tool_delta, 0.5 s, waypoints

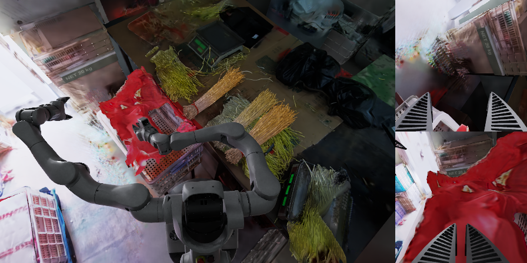R -373 1070 589, -62 52 59, 76 20 62, 15. L -746 987 662, -13 76 64, 1 -65 76, 101. Camera 1179, -1 89 46, 100 1 0

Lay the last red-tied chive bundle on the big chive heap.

R306537588498476501498 L500500500500500500502
